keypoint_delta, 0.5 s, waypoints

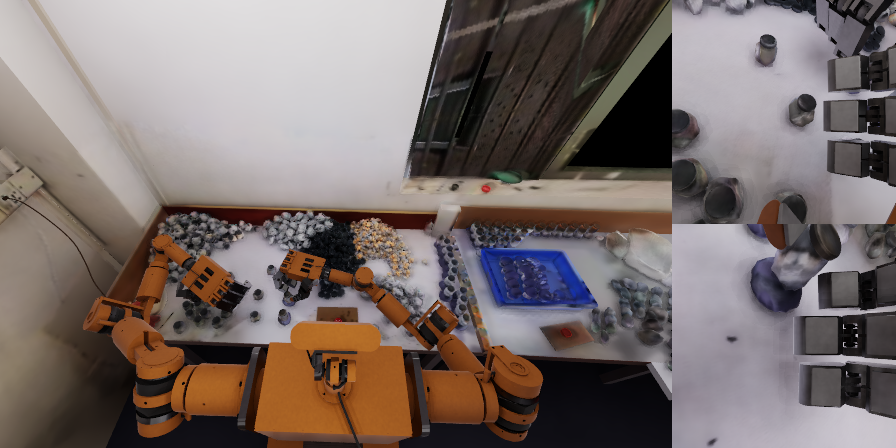R -181 1070 535, -9 94 -34, 45 -26 -85, 24, tips -136 -53 130, -139 -98 124, -97 -109 120, -76 -135 108. L -436 1019 497, -7 91 42, 98 -1 20, 53, tips -133 59 130, -147 119 128, -122 145 128, -97 169 116. Camera 1133, 0 76 65, 100 -1 0

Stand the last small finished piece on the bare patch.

R498501501494502506504496488t501500501i498497505m486487506r487487505 L500500499496500501505500504t500500500i500500500m500500500r501499500
